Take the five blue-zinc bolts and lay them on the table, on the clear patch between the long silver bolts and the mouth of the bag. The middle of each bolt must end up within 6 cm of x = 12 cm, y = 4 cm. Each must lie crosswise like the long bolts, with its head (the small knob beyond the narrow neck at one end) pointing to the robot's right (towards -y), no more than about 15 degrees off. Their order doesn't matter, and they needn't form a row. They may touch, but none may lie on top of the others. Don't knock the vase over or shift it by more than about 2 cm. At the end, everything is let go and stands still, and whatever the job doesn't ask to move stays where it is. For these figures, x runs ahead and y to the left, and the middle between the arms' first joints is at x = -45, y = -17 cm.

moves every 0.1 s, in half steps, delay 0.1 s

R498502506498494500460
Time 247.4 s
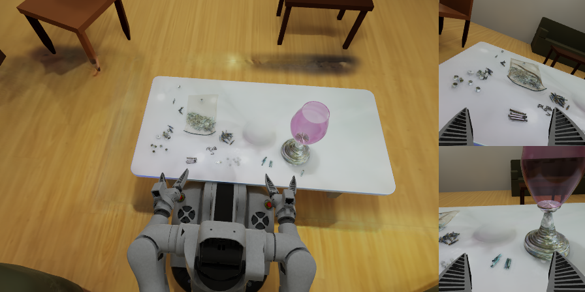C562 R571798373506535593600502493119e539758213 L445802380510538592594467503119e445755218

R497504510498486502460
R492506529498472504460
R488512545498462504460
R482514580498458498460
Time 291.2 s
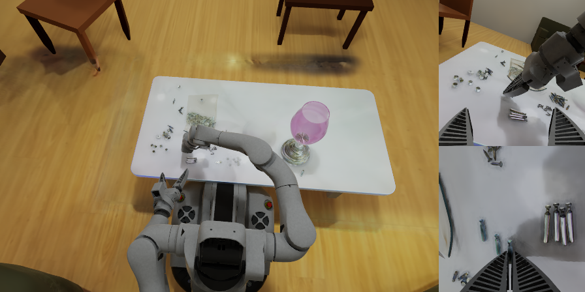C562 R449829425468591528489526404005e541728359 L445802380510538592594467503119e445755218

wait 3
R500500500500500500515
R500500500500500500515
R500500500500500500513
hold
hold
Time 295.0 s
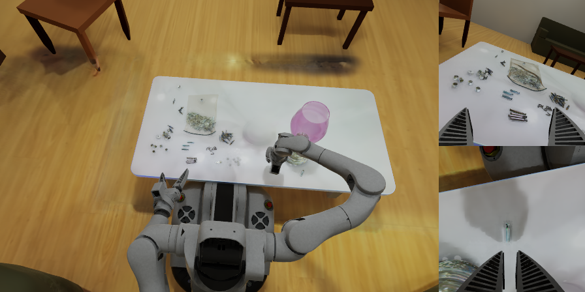C562 R568821401506597523403500526018e621719324 L445802380510538592594467503119e445755218

R498492506
R498496504
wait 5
R498516494
R495530488
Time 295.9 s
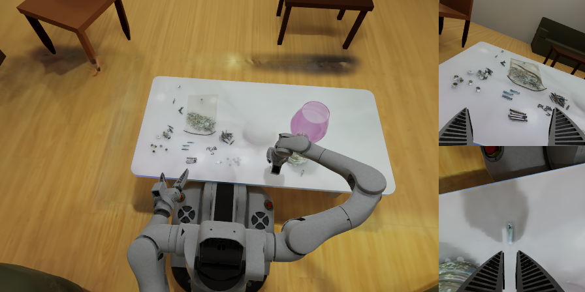C562 R569821401506597523404499527018e621717323 L445802380510538592594467503119e445755218

R497528486
R497526486
R497526490
R497528488
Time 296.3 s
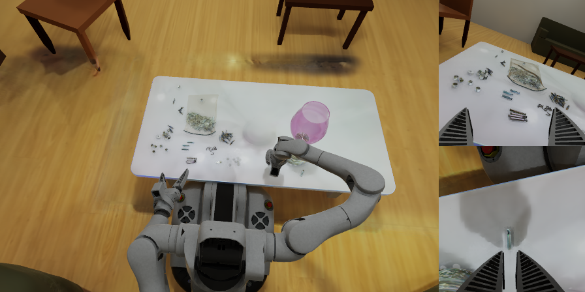C562 R568825400506597523404499527018e621719323 L445802380510538592594467503119e445755218

R499522490
R499520492e498492504
R500518494e497490506
R500506504
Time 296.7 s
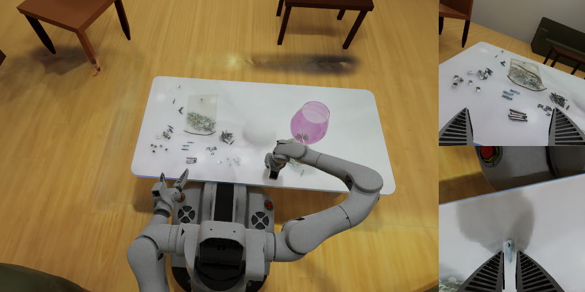C562 R568830398506597522404499527018e621719323 L445802380510538592594467503119e445755218

R502508504
R502510502
R502510498
R502510496
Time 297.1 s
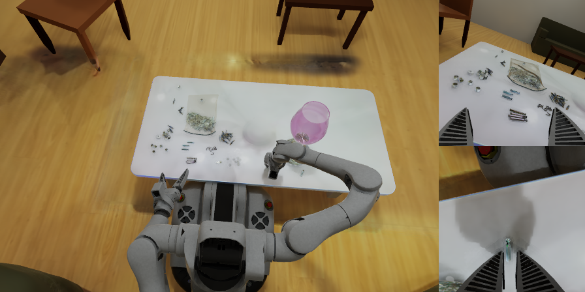C562 R567830399506597523404499527018e621719324 L445802380510538592594467503119e445755218

R502508498
R502506498
R504506498
R502504496
R502504496
R502504496
R502502498
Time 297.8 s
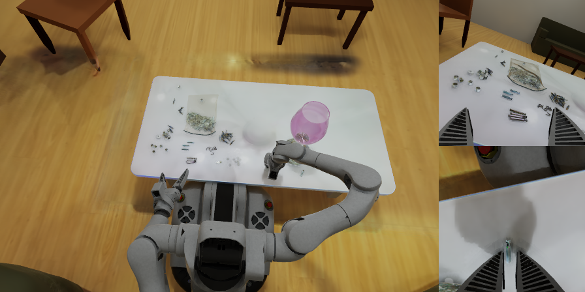C562 R568831399506597523404499527018e620719324 L445802380510538592594467503119e445755218

hold
hold
hold
hold
R500502500
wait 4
R500500500500498498481
R500500500500498498481
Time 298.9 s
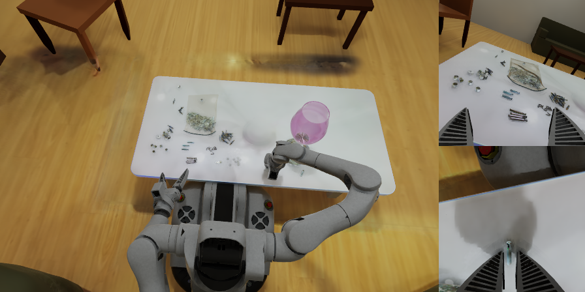C562 R568832399506597523404500526011e620719324 L445802380510538592594467503119e445755218

R500500500500500500495
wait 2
R500490500
R500478500
R500464500
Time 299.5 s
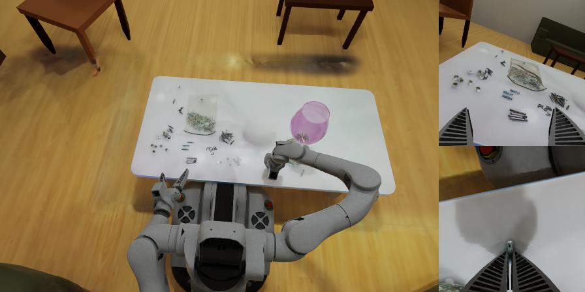C562 R568831398506597523403500526004e620719324 L445802380510538592594467503119e445755218

R498454504
R497466506
R497482506
R496492504
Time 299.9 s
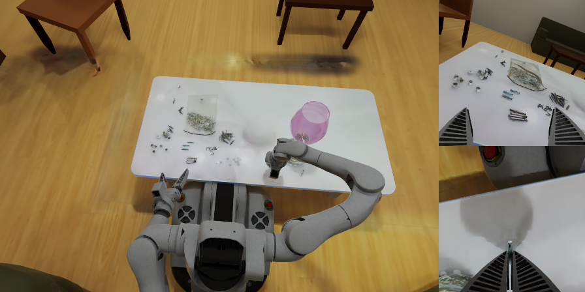C562 R568826398506597523404500526004e621717323 L445802380510538592594467503119e445755218

R496492504
R496492504
R498494504
hold
